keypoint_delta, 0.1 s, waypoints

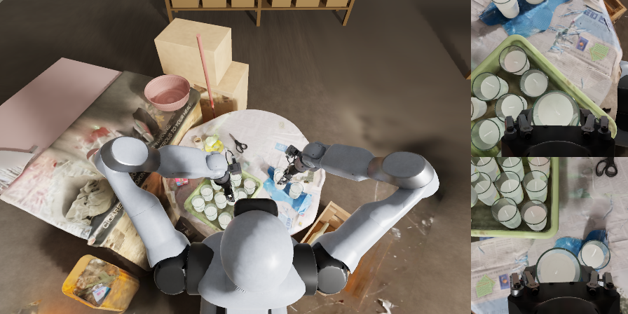R 221 1069 607, -29 94 18, 53 0 85, 68. L -21 1068 517, 22 98 4, 18 0 -98, 69. Camera 1261, 0 82 57, 100 1 0

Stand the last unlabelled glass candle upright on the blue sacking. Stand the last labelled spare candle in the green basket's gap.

R511517504505500514497500491 L511523487494502514500501488
